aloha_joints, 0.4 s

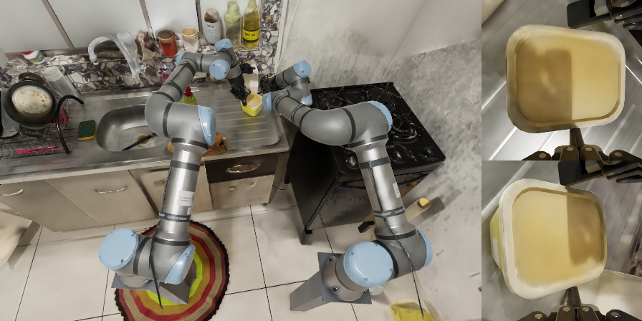R joints -70 -151 -57 -28 115 -114, 885 -48 213, 33 57 -75, 49 58 65, 1. L joints -97 -152 -37 -87 70 30, 796 27 215, -15 -33 -93, -56 -75 36, 0. Camera -193 4 1159, 56 2 -83, 6 -100 1
[-1.699, -2.648, -0.654, -1.526, 1.215, 0.517, 0.00, -1.213, -2.641, -0.990, -0.485, 2.001, -1.992, 0.01]

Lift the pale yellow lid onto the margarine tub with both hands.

[-1.699, -2.654, -0.659, -1.509, 1.212, 0.518, 0.00, -1.210, -2.649, -0.991, -0.475, 2.008, -1.993, 0.00]
